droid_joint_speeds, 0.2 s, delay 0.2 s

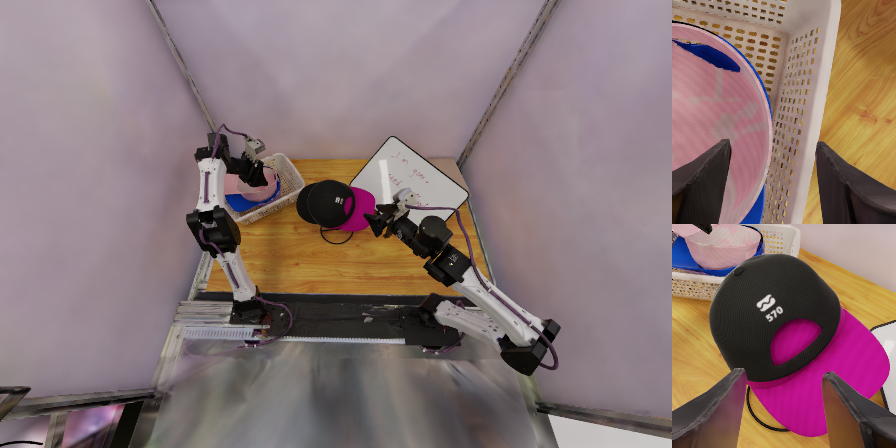R joints 44 45 49 -5 1 0, 235 -88 340, 74 68 -2, 68 -74 0, 43. L joints 13 117 120 -68 42 48, 465 317 216, 46 -58 -67, -73 -68 9, 46. Camera -175 4 953, 51 3 -86, 2 -100 -2

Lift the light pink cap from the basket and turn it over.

[0.00, 0.00, 0.00, 0.00, 0.00, 0.00, 0.51, 0.00, -0.04, -0.33, 0.29, 0.01, -0.01, 0.45]
